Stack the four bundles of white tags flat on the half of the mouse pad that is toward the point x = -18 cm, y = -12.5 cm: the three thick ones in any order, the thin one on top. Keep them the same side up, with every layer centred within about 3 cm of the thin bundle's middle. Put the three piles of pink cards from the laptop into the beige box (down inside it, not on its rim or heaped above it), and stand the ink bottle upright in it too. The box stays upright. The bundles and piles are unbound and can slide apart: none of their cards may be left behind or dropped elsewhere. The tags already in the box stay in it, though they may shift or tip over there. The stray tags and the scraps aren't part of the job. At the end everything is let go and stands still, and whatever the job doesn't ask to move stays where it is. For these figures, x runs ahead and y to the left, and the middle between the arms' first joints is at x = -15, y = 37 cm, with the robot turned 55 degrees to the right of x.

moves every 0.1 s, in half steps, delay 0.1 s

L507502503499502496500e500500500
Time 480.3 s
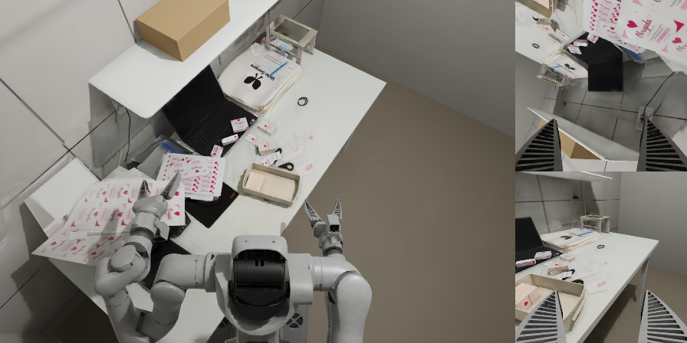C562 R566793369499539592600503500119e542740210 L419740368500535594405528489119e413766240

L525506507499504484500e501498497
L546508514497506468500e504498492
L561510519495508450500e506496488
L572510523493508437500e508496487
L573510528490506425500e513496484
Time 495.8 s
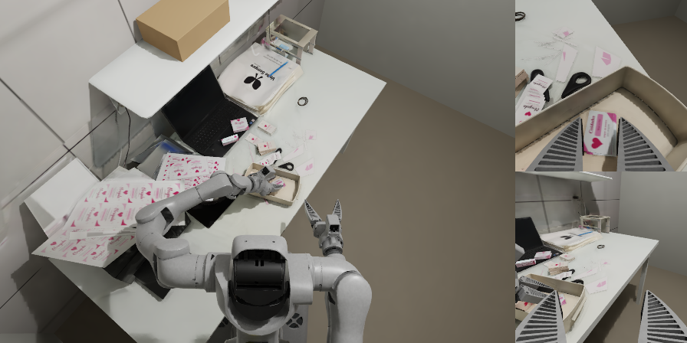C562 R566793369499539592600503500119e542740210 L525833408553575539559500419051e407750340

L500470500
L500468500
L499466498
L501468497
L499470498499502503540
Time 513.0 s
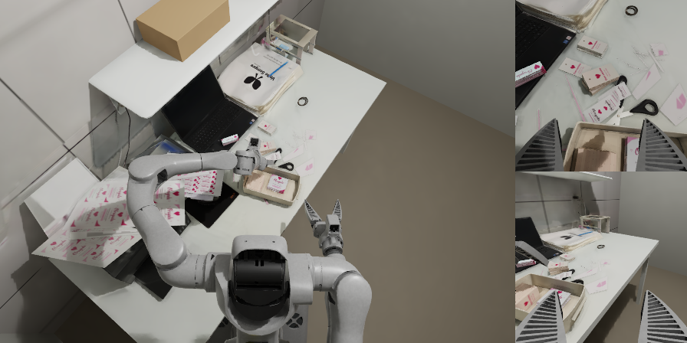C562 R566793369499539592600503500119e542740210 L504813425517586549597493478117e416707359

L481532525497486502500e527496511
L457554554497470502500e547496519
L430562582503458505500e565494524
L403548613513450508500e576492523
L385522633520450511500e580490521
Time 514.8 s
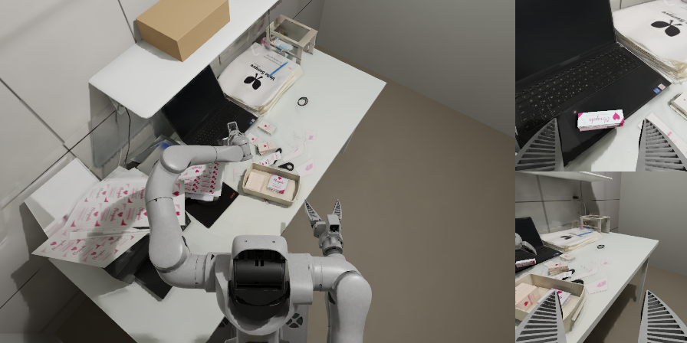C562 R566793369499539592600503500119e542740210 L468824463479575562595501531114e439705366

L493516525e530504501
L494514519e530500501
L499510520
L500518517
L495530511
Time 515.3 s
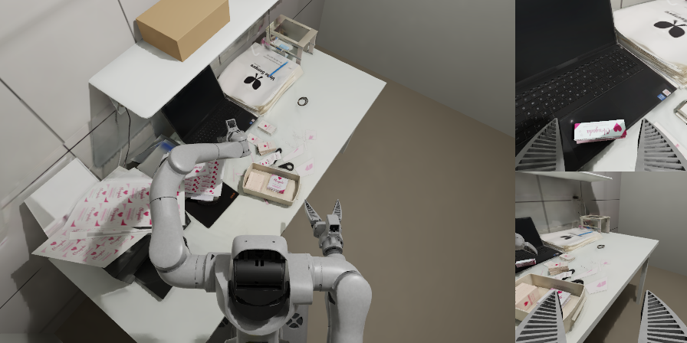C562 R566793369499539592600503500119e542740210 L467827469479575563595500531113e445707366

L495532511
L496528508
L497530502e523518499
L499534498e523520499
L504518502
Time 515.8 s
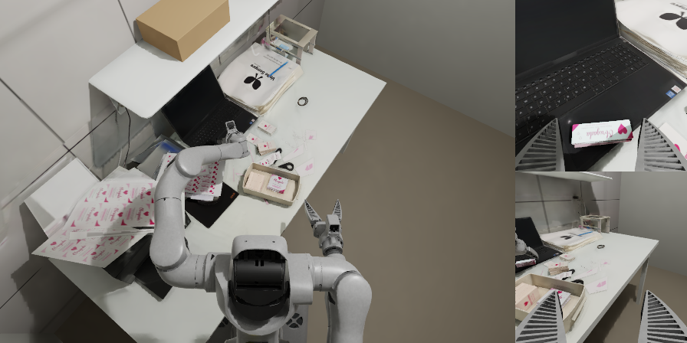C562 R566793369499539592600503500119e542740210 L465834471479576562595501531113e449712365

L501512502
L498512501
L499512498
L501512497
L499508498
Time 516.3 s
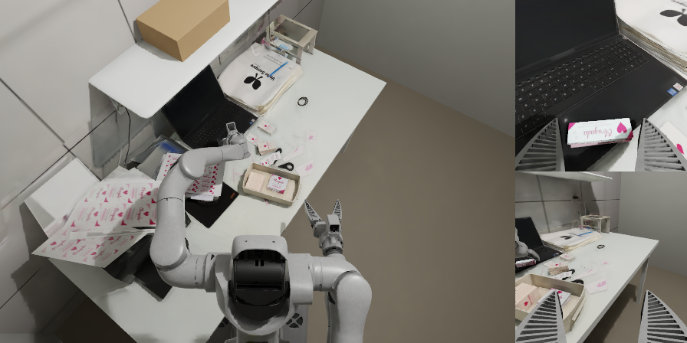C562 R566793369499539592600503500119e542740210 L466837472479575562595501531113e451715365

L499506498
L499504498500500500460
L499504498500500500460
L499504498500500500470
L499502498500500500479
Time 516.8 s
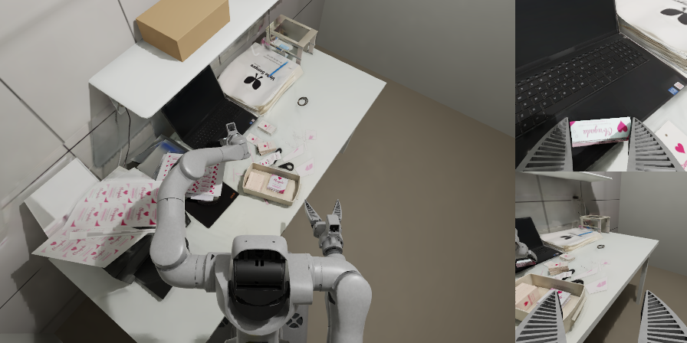C562 R566793369499539592600503500119e542740210 L466837472479575562595501531086e451715365

L499502498500500500479
L499502498500500500479
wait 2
L499494498
L499484498
L500474500
L498464504
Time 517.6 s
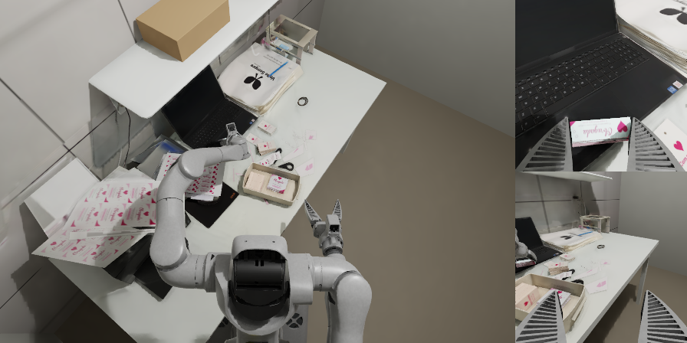C562 R566793369499539592600503500119e542740210 L466836471480576562595501530086e450714365

L498462504
L499460506
L501460504
L501462504
L499474506
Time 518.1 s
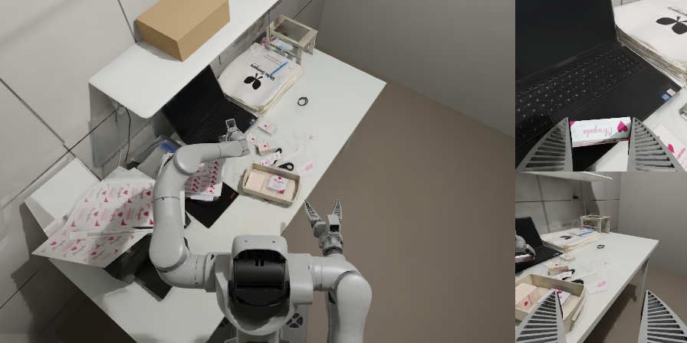C562 R566793369499539592600503500119e542740210 L466828471480576562595501530086e447708366

L498484504
L500494500
L501494502
L499494503
L499494503
L499494503
L499496503
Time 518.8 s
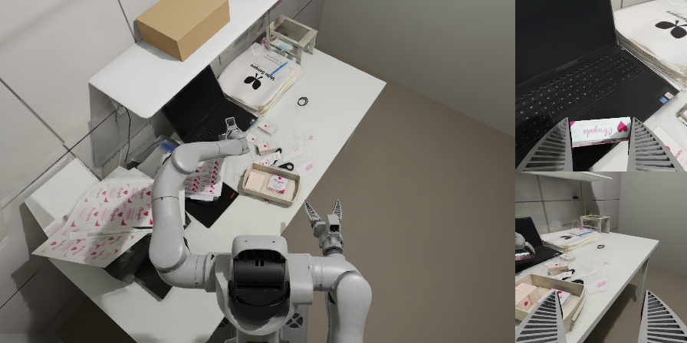C562 R566793369499539592600503500119e542740210 L466827471479576562595501531086e447706366

hold
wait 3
L510498500501506502490e497496499
L535490498502520503490e490488500
L571482490502538503490e480474499
L600478473502554503490e472462498
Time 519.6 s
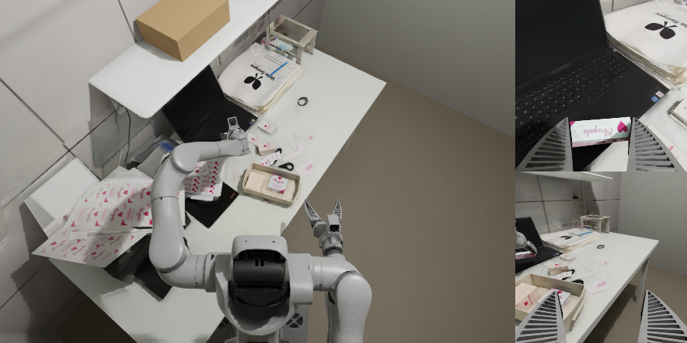C562 R566793369499539592600503500119e542740210 L473825471487574566598502518086e445703365

L625474446503566505490e466452497
L642474410502574503490e463446492
L650476373498580501490e459444489
L642476339496582501490e457442486
L625476317496578501490e459446482
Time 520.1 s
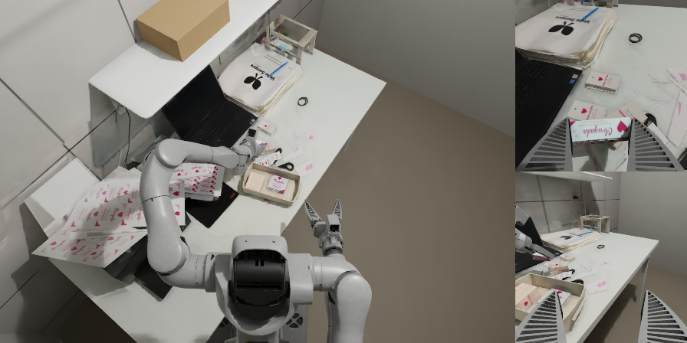C562 R566793369499539592600503500119e542740210 L507819446529574561589504454086e437692364

L601476312494568499490e463452482
L577478323494558499490e469460483
L552480357494546499490e475468485
L527488409496528501490e483480490
L509496460498512501490e492492496
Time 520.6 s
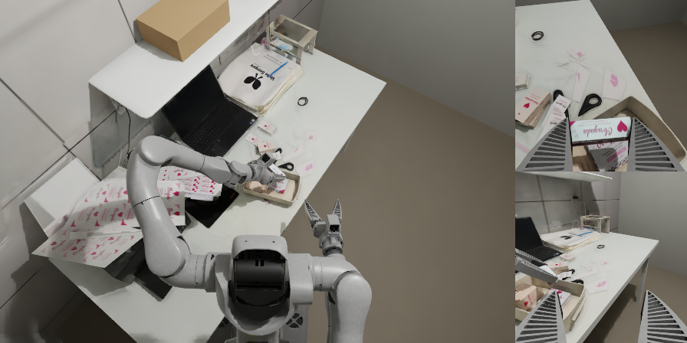C562 R566793369499539592600503500119e542740210 L524814411552575541561501421086e430683361

L503500486
L501500494
L501500494
L501502494
L501502494
L501502494
L499502496
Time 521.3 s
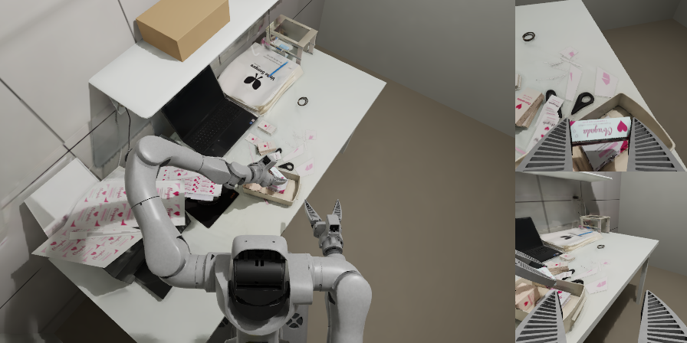C562 R566793369499539592600503500119e542740210 L525813408553575539559501419086e429683360

hold
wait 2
L500514500
L500524500
L501530502
L502530503
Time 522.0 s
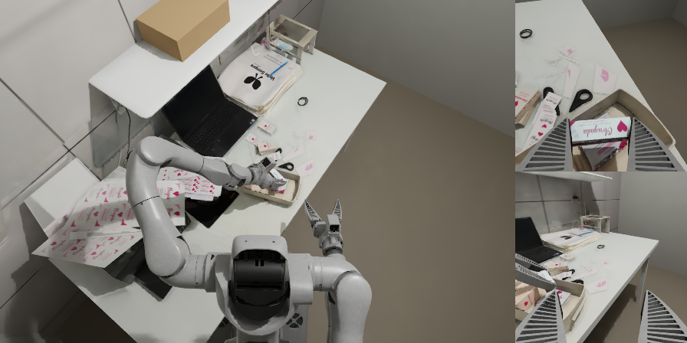C562 R566793369499539592600503500119e542740210 L525817408553576538558501419086e430685361

L502528503
L501528504
L499530506
L499530506
L501530504
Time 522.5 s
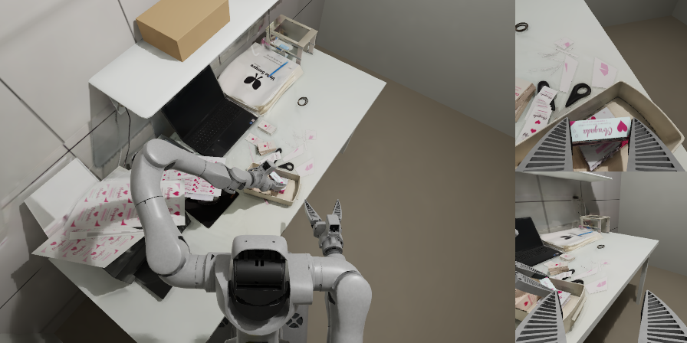C562 R566793369499539592600503500119e542740210 L525824407553576538558500418085e431690363

L501528504
L499528506
L499528506
L501522504
L501516504
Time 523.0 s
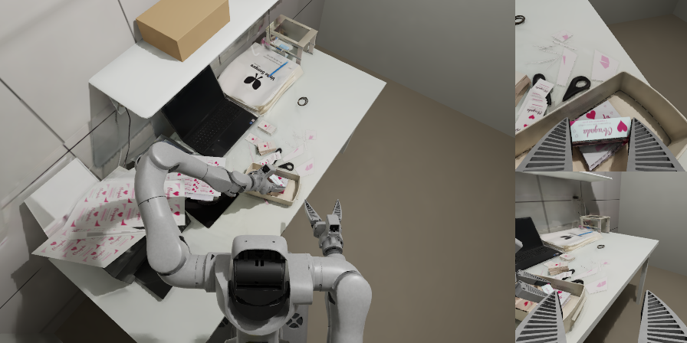C562 R566793369499539592600503500119e542740210 L525831407553576538558501418085e433696364

L502510506
L501506504
L501502504
L500502507
L499502506502498499514
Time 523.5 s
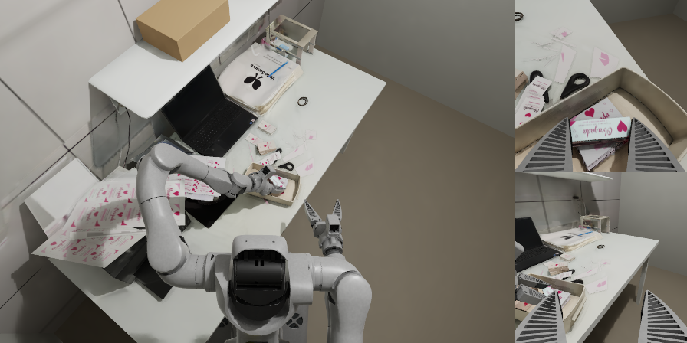C562 R566793369499539592600503500119e542740210 L525833407553576538558500419085e434698364

L499502506502498499513
L498502504500498500512
L501498504
L499498506
L499498506
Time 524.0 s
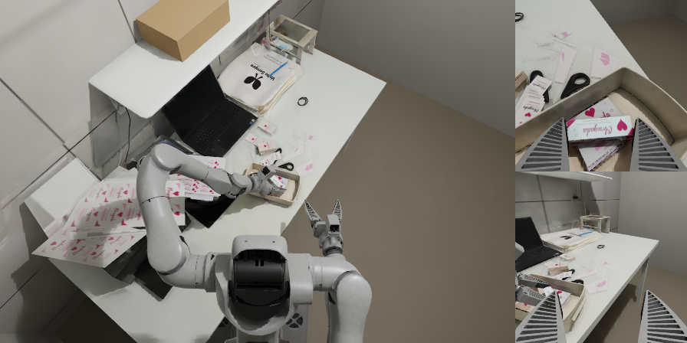C562 R566793369499539592600503500119e542740210 L525833407553575538558500419097e434698364

L499498506
L499490503
L499480503
L500474500
L500470500
L501468497
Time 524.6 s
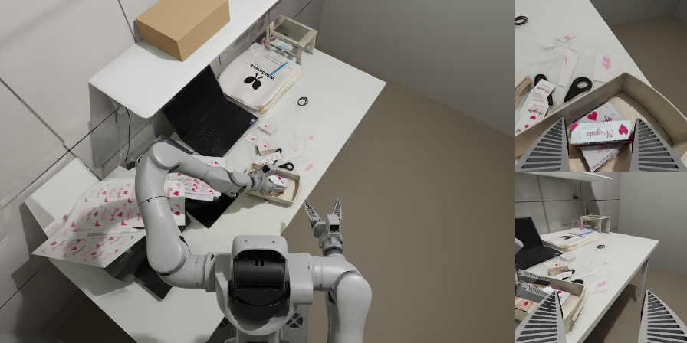C562 R566793369499539592600503500119e542740210 L525829408553575539559501419097e433695364

L501468497
L500468500
L500468500
L499468498
L499470498
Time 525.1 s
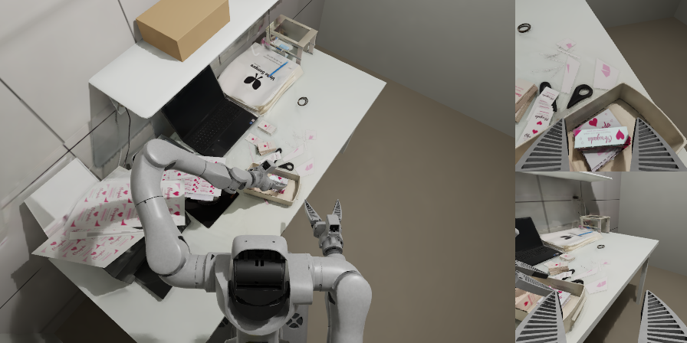C562 R566793369499539592600503500119e542740210 L525822408553575539559501419097e431690363

L499482498
L501492497
L501500494
L502500496
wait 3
L492492503501502502500e493492497
L470468523503506505500e478468486
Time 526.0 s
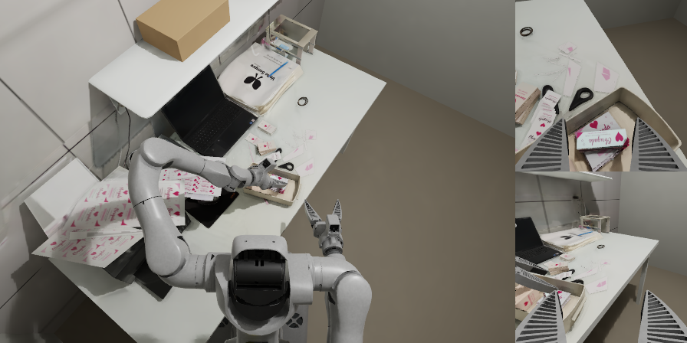C562 R566793369499539592600503500119e542740210 L525819408553576539559501419097e429685361

L436432549508510512500e459438468
L402396570511512516500e439412447
L373366573512510521500e426398424
L349344567510506522500e416396402
L339328552509502520500e412404383
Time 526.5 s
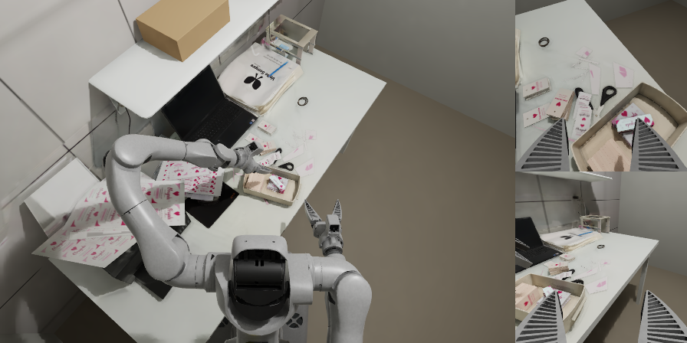C562 R566793369499539592600503500119e542740210 L500794420545581538549513414097e416668347

L336324530507496517500e414420372
L348330508505492514500e421442370
L366346488502490511500e429464379
L392372477502490506500e442482394
L420404475501492502500e456494419
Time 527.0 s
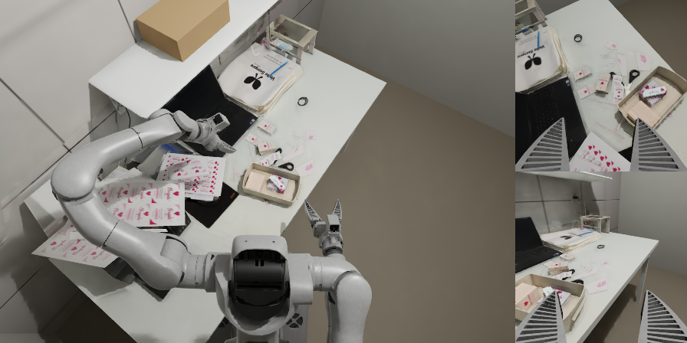C562 R566793369499539592600503500119e542740210 L468761420534585540551519416097e399654322

L453440484e473500450
L479472495e488502479
L494492499
hold
hold
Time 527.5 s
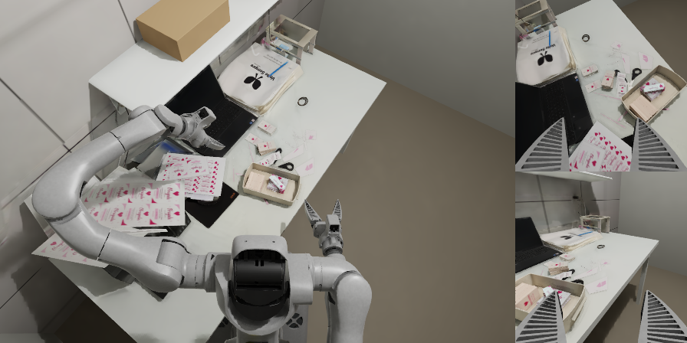C562 R566793369499539592600503500119e542740210 L460750417533585542553520418097e394653312

hold
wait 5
R485500503500496500500e507502500
R442498508504482502500e524510500
R387496512505462504500e550522499
R335494504508442504500e576534504
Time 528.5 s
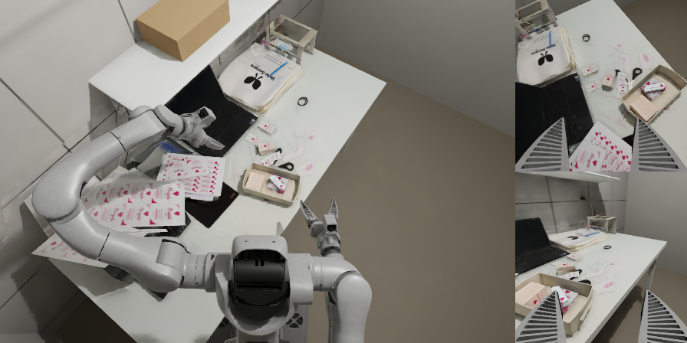C562 R558793370491538592600504508119e546741210 L460750417533585542553520418097e394654312

R302494483509428503500e597542511
R288500449507418500500e614544521
R289508412506410498500e626544535
R310522376504406495500e630540549
R350536348502408489500e628534560
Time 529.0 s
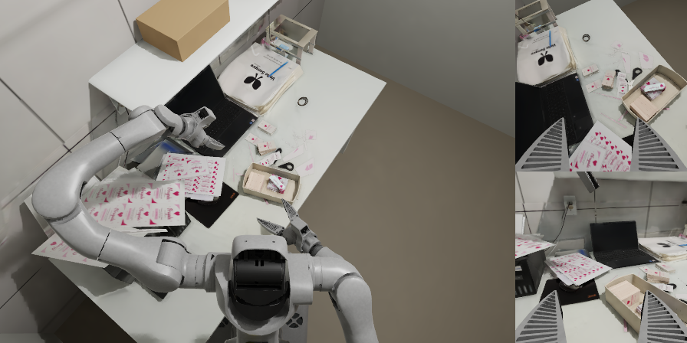C562 R509794356434533567572504569119e570750215 L460750417533585542553520418097e394654312

R393548333500410486500e622524569
R439558333499416484500e611516574
R481560348498428482500e596508572
R508552373498440482500e577500563
R519540404498454487500e558498552
